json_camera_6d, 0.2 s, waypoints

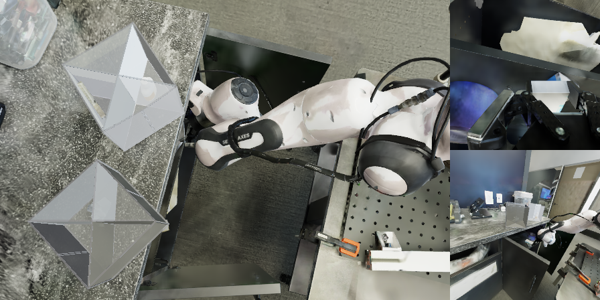R -122 -56 1211, -48 22 85, 7 97 -21, 54. Camera 1208, 0 -21 -98
{"arm": {"position": [-0.122, -0.056, 1.211], "rotation": [0.873, 0.042, 0.486, 0.071, 0.975, -0.212], "gripper": 0.054}}

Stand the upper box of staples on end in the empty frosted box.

{"arm": {"position": [-0.120, -0.055, 1.209], "rotation": [0.872, 0.033, 0.488, 0.080, 0.975, -0.209], "gripper": 0.014}}
